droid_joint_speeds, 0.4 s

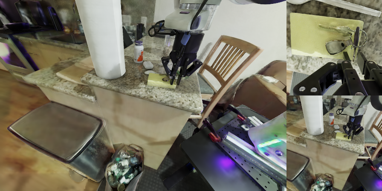R joints 38 -12 5 -145 2 132 -110, 319 302 33, -1 0 -100, -51 -86 0, 19. Camera 97 570 238, 64 -38 -66, -47 -88 6

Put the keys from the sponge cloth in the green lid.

[0.00, 0.00, 0.00, 0.00, 0.00, 0.00, 0.00, 0.78]
